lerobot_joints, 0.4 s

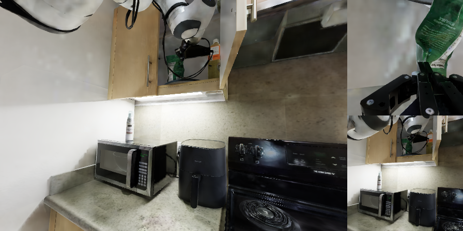R joints -11 15 -2 -59 68 131 -80, 769 -24 813, 84 53 -11, -54 78 -31, 5. Camera 74 -257 399, 92 37 8, 37 -93 3
{"j1.pos": -11.0, "j2.pos": 14.6, "j3.pos": -1.8, "j4.pos": -59.1, "j5.pos": 68.5, "j6.pos": 130.6, "j7.pos": -80.1, "grip.pos": 5}

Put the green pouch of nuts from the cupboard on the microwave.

{"j1.pos": -11.5, "j2.pos": 15.7, "j3.pos": -2.5, "j4.pos": -52.6, "j5.pos": 65.4, "j6.pos": 127.1, "j7.pos": -74.2, "grip.pos": 0}
